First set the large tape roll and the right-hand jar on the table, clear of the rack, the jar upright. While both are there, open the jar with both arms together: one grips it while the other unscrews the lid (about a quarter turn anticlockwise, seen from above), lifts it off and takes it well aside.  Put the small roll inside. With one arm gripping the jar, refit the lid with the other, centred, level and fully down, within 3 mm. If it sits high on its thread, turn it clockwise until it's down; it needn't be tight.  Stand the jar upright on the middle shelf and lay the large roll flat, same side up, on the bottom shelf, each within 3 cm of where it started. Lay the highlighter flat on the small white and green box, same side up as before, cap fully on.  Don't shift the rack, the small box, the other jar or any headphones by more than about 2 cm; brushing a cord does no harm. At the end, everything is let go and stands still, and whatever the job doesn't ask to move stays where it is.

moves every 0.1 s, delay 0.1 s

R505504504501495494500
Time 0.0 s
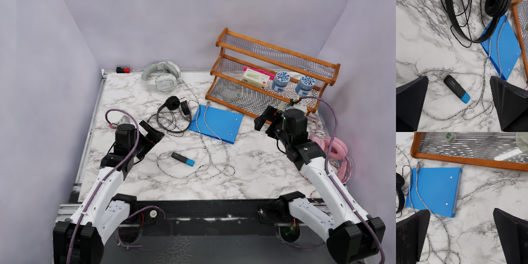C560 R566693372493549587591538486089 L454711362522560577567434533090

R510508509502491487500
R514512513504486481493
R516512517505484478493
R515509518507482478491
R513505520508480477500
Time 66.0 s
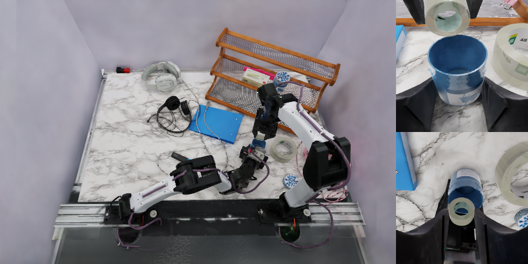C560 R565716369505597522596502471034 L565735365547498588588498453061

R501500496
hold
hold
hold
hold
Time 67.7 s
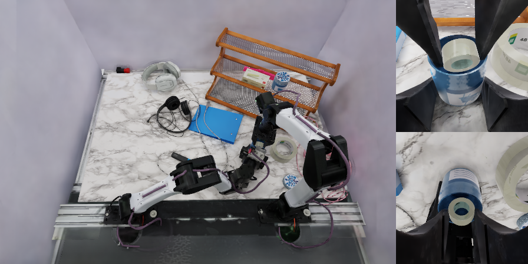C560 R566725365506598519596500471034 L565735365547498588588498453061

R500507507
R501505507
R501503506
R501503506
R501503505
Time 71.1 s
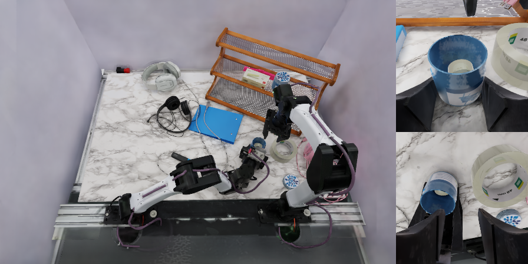C560 R578716366505598520596500472046 L565735365547498588588498453061

R518505464492487502513
R523505459492486502510
R518502467494489502500
R513502464494488502511
R509504460493487502511
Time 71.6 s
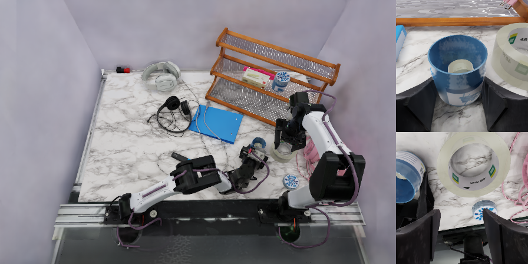C560 R588717356504599514598498481060 L565735365547498588588498453061

R510506451492487502508
R507503461494490502500
R506503460494489503510
R506505459493488503510
R507508454492488503508
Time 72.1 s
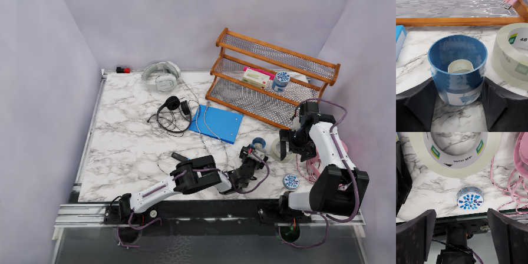C560 R594718343503600509600498491075 L565735365547498588588498453061

R504506460493490503500
R500511470494491503505
R497517479495492503500
R495521483495494503500
R496519488497495503500
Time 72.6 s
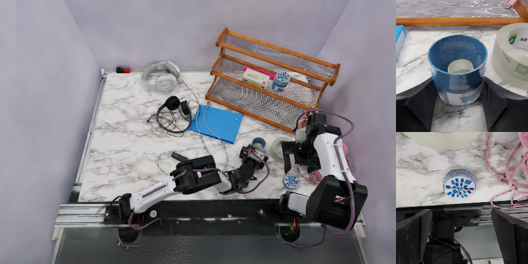C560 R597721332502600503600498499083 L565735365547498588588498453061

R497515493499496502500
R497513495500497502500
R496512495500497502500
R497511495500498502500
R497511495500498502500
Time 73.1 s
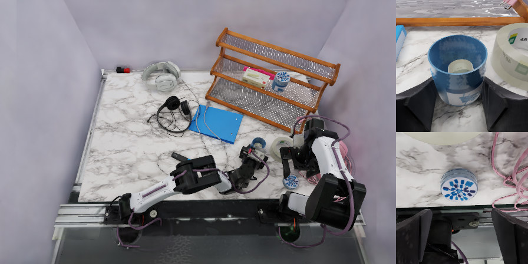C560 R598726329501600500600499501083 L565735365547498588588498453061

R496510495
R495508496500498502500
R495505496
R495503497
R495503497
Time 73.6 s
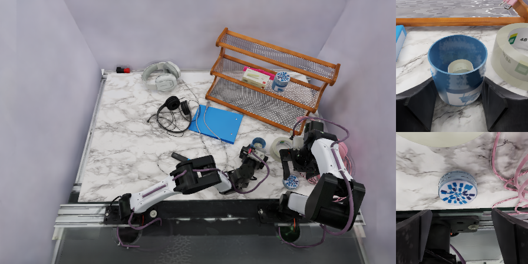C560 R598729329501600501600499502083 L565735365547498588588498453061

R495503496
R494503496
R495503496
R496501498
R497501499
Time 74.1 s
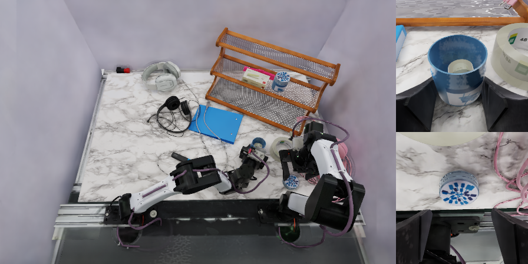C560 R598729328500600501600500503083 L565735365547498588588498453061

hold
hold
hold
hold
R500508499
R500515499
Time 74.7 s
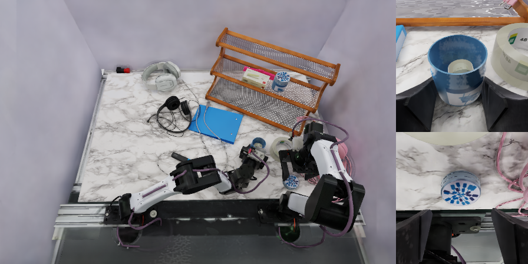C560 R597730328499600501600500503083 L565735365547498588588498453060

R500516498
R501515501
R501513503
R501513504
R501511503
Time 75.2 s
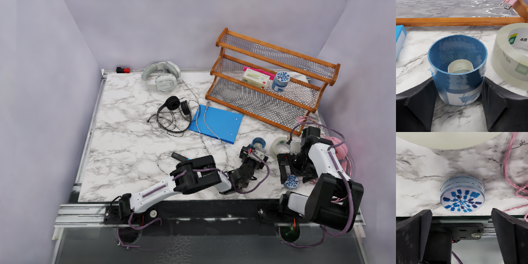C560 R597735326499600501600501503083 L565735365547498588588498453060

R501510503501500500495
R501510502501500500495
R501511501
R501510502
R501507502
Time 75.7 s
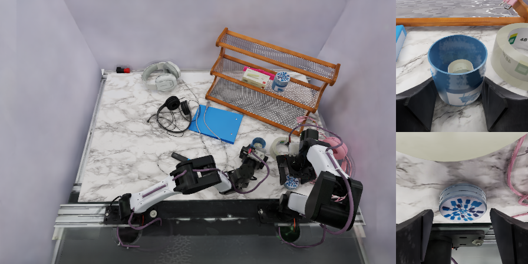C560 R597738326499600502600501503079 L565735365547498588588498453060

R501504502
R500502501
R500502500
hold
hold
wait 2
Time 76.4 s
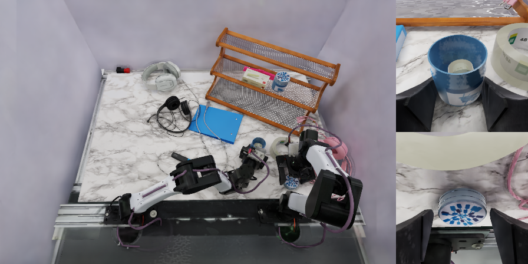C560 R597740327500600502600500503079 L565735365547498588588498453060

hold
hold
hold
R500500500499500500460
R500500500499500500460
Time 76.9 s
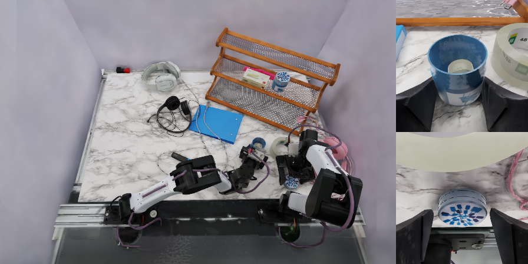C560 R597740327499600501600501503074 L565735365547498588588498453060

R500500500500500500460
R500499501500501500460
R500499501501501500460
R500499501501500500460
R500476501
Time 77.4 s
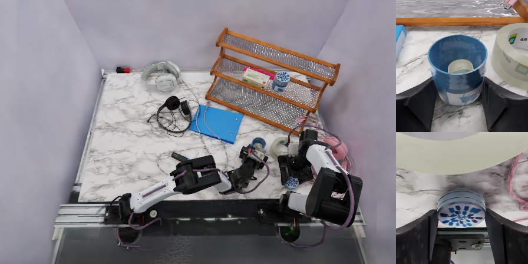C560 R597740327499600501600500503063 L565735365547498588588498453060

R500452501
R497433510500498500490
R495426518500496500490
R488449522496493501490
R483472523493493502490
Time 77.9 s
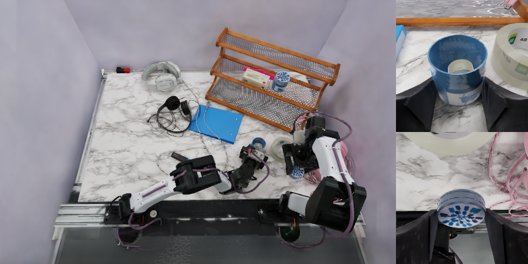C560 R597722334501600508600499507063 L565735365547498588588498453060

R482489527492493502490
R488494521495496501490
R488492528499496500490
R485492532500495499490
R480492540501492499490
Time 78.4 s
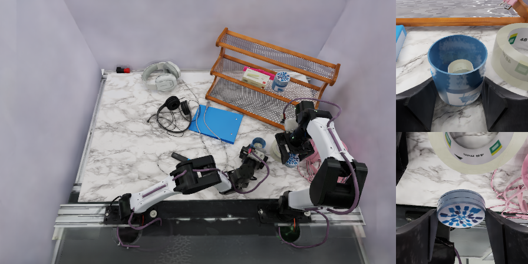C560 R592718344499600501598501518063 L565735365547498588588498453060

R485494531500495499490
R481494526501495499490
R475493524501495499490
R466492528501493499490
R472494521500495499490
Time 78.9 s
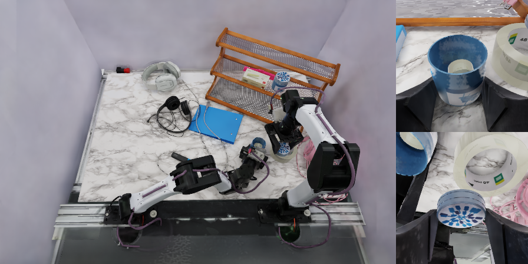C560 R583717356498600500595501530063 L565735365547498588588498453060

R475497516500498499490
R478498512500499499490
R476498513
R476499512500499498490
R484498509
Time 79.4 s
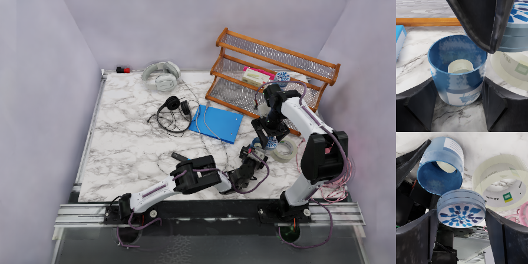C560 R573718362498600500592502538063 L565735365547498588588498453060

R489499508
R491500507501502499490
R491500507
R490501508
R490501509503502499490
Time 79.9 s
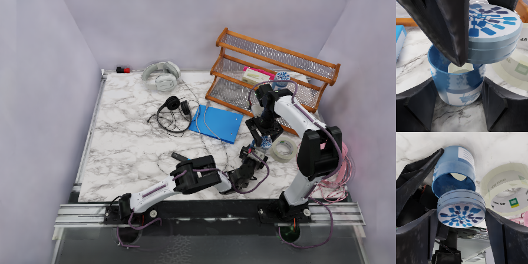C560 R568720363499600498592502539063 L565735365547498588588498453060

R490500510503502499490
R490500511503502499490
R492500510502503499490
R495499509503503499490
R497497508503503499490
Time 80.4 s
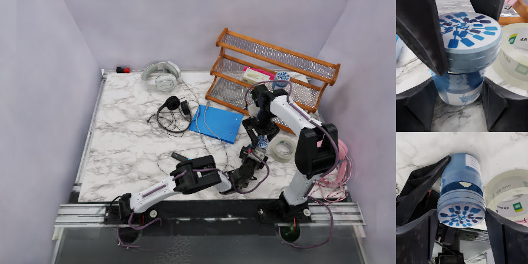C560 R565721364499600498592502539063 L565735365547498588588498453060

R498496507503502499490
R498496506503502499490
R498496506503501499490
R499496506
R500497505
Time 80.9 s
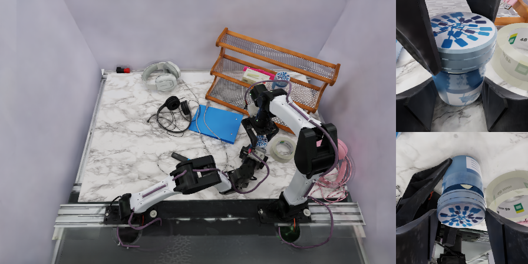C560 R564721364499600499592502538063 L565735365547498588588498453060

R501498503
hold
hold
hold
hold
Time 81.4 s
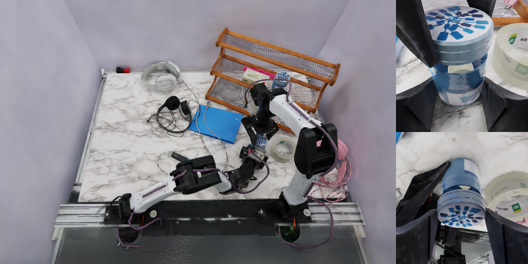C560 R565720366500600501593500538063 L565735365547498588588498453060

hold
R500505500
R500510500501500501490
R500510499
R501514497
R501515495
R502515495
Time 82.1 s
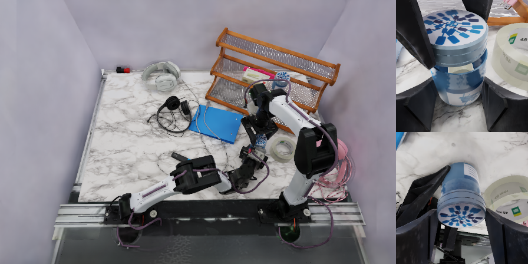C560 R564722366499600503593500538063 L565735365547498588588498453060

R501515495
R501516496
R500518498
R500516500
R500513500
